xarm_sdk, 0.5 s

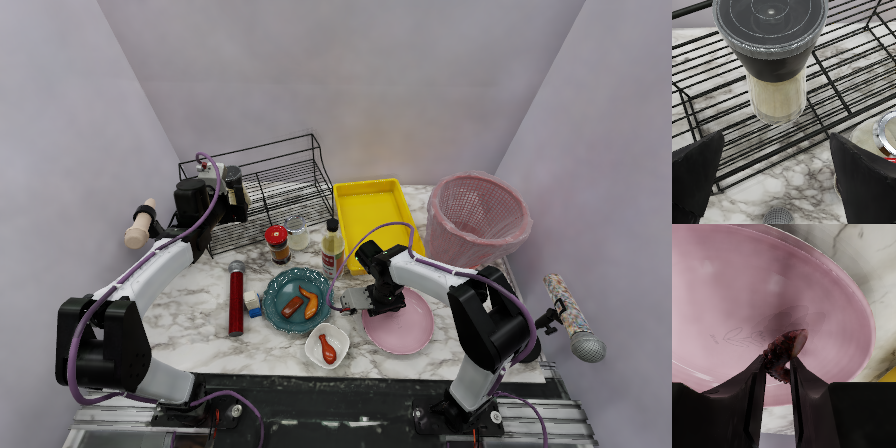R 261 -176 33, -1 -2 -100, 96 29 -2, 20. L 472 289 217, 94 -3 -35, -4 -100 0, 87. Camera -104 -24 846, 63 1 -78, 2 -100 0
right.set_servo_cartesian([260.9, -175.5, 32.6, -179.1, 0.8, 107.1])
right.set_gripper_position(195)
left.set_servo_cartesian([471.5, 289.2, 217.5, 180.0, -69.7, -2.0])
left.set_gripper_position(839)

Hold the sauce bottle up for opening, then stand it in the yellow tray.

right.set_servo_cartesian([284.2, -204.0, 113.0, -189.1, -6.5, 85.1])
right.set_gripper_position(0)
left.set_servo_cartesian([471.5, 289.2, 217.3, 180.0, -69.7, -2.0])
left.set_gripper_position(846)
